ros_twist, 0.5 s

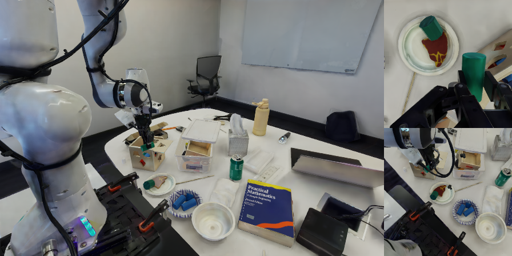R 357 219 198, 1 1 -100, 12 99 1, 28. Camera -16 -470 649, 63 65 -44, 71 -70 -2

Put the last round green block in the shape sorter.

twist: {linear: {x: 0.049, y: 0.137, z: -0.001}, angular: {x: 0.00, y: 0.00, z: 0.58}}
gripper: {position: 0.000}
